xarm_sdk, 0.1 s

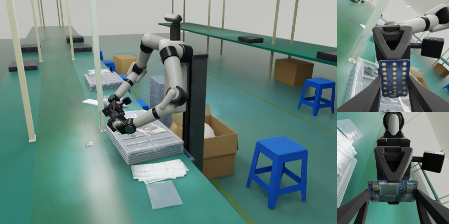R 386 -7 218, 12 99 -6, 57 -2 82, 59. L 388 13 219, -12 -99 5, -81 13 57, 33. Base. Camera 649 1680 853, -31 -89 -34, -95 33 0
right.set_servo_cartesian([385.7, -7.3, 218.4, 94.3, -34.7, 170.7])
right.set_gripper_position(560)
left.set_servo_cartesian([387.9, 13.4, 218.9, 85.1, -55.2, -3.1])
left.set_gripper_position(313)
base.move(0.0, 0.0, 0.0)

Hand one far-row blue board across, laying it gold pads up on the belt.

right.set_servo_cartesian([383.9, -7.1, 219.3, 94.0, -34.9, 171.3])
right.set_gripper_position(679)
left.set_servo_cartesian([387.8, 13.3, 218.8, 85.1, -55.2, -3.1])
left.set_gripper_position(271)
base.move(-0.1, -0.2, 0.0)
